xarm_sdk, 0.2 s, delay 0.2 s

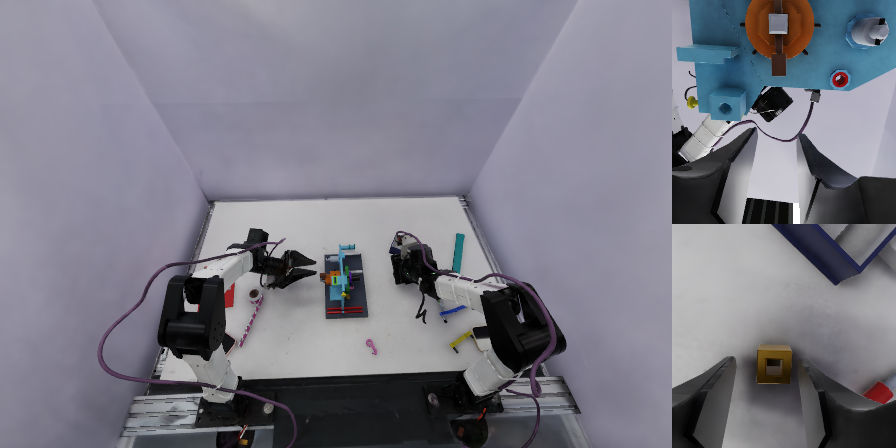R 380 -208 32, 67 14 -73, 22 -98 2, 47. L 343 104 147, 1 -87 -50, 100 1 -1, 32. Camera -55 41 878, 62 -2 -79, -4 -100 0
right.set_servo_cartesian([380.3, -208.1, 31.7, 178.3, -43.4, 14.0])
right.set_gripper_position(419)
left.set_servo_cartesian([343.5, 103.8, 147.0, -178.4, 60.3, 92.2])
left.set_gripper_position(286)

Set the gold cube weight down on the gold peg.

right.set_gripper_position(93)
left.set_servo_cartesian([343.4, 103.8, 147.0, -178.5, 60.3, 92.1])
left.set_gripper_position(290)
